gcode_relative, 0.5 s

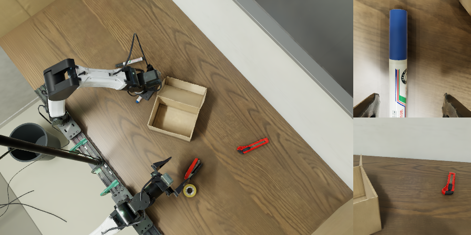R 247 -250 185, 99 4 -11, 4 -100 7, 97. L 371 117 36, 24 6 -97, 25 -97 1, 45. Camera 215 -277 1225, 15 17 -97, 77 -64 0

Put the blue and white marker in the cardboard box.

T2 G91 G1 X1.3 Y0.3 Z-9.7 A0.0 B0.0 C0.0 S44.2
